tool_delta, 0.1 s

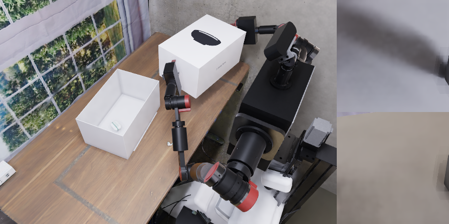R 325 884 1333, -86 32 41, 25 94 -23, 63. L 35 887 1031, 12 20 97, -25 -94 22, 62. Camera 1190, 0 76 65, 100 0 0

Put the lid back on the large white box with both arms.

R487486498499498501499 L494513498500497498499
